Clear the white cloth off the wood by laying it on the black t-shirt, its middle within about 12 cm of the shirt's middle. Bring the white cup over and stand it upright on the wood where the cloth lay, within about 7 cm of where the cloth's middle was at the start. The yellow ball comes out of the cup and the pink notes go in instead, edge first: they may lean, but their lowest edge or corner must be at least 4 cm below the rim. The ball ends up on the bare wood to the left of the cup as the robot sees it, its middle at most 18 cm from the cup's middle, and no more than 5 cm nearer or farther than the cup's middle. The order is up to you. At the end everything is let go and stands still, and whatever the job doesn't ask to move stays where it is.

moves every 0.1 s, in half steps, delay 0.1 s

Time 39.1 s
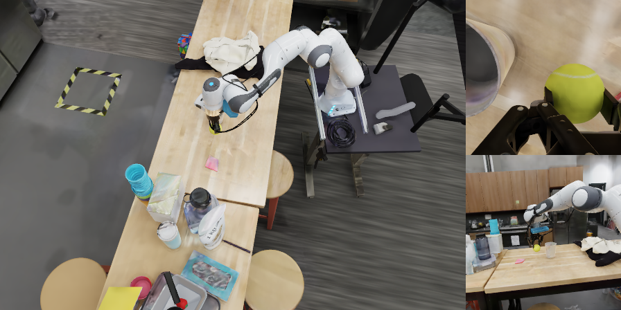C562 R487859471501600502525501403051e591770524

R483538486
R484526489
R484518489
R484518491
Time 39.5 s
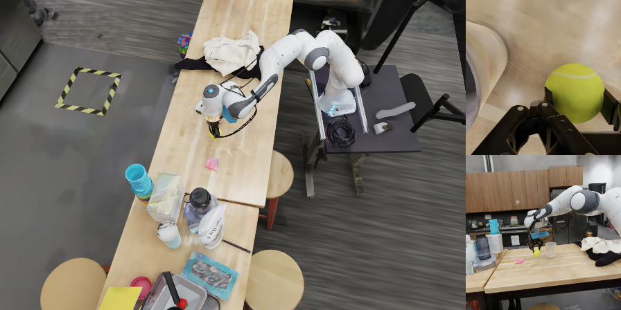C562 R486868471502600501526501403051e589773524

R484518491
R484516491
R482514490
R482510490
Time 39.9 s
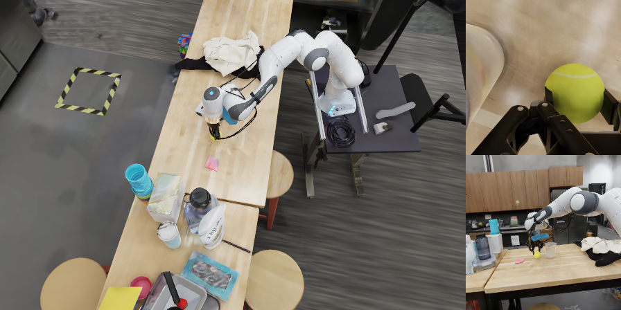C562 R487872471502600501526501403051e588774523

R481510492
R481510492
R481508492
R482502490
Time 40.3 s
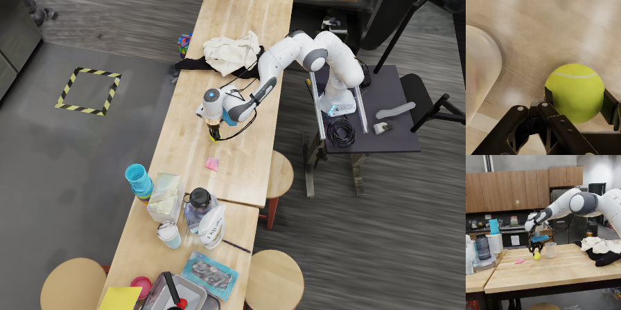C562 R487874471502600501526501403051e588775523

R482500490
R482500490
R482500490
R484500491
R486500492
R487500494
